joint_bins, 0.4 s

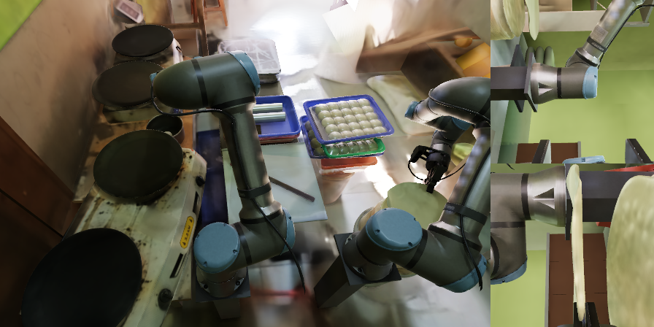R joints -127 -147 -79 -130 90 -90, 214 -554 130, -79 61 -7, 6 -4 -100, 4. L joints -76 -135 -76 -148 66 -270, 441 89 287, -77 -64 0, 0 0 100, 60. Camera -260 182 1013, 60 -6 -80, -10 -99 0

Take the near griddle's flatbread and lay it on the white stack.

128 121 130 134 128 128 0 128 128 128 128 128 128 176
